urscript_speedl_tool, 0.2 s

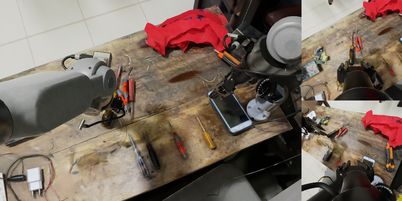R 174 818 374, -38 93 0, 62 25 74, 25. L -117 861 341, 2 98 18, 99 0 -13, 47. Camera 941, 0 92 40, 100 0 0

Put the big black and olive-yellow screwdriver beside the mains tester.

speedl(in_tool([0.000, 0.000, 0.000, 0.00, 0.00, 0.00]), a=5) # right
rq_move(182) # right
speedl(in_tool([0.012, -0.029, 0.007, -0.01, -0.02, 0.04]), a=5) # left
rq_move(117) # left
